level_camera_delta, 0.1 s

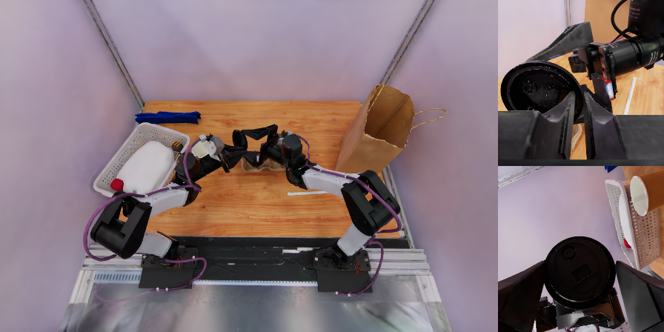R -21 722 525, -77 13 63, -11 94 -33, 86. L -25 709 482, 86 -17 48, 48 1 -87, 10. Camera 954, -1 86 51, 100 1 0

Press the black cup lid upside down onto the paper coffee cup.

R509506504499501500500 L500502501498500501493
